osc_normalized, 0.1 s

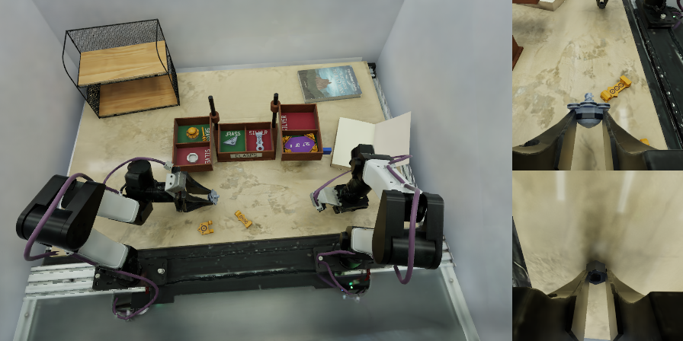R 151 -342 18, -5 15 -99, 99 14 -3, 19. L 189 80 87, -2 -99 -11, -100 1 2, 28. Camera -166 -35 902, 47 -3 -88, -8 -100 -1

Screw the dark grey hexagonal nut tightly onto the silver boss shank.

[0.003, 0.019, 0.046, 0.018, -0.011, 0.015, 1.00, 0.000, 0.000, 0.000, 0.000, 0.000, 0.000, 0.99]
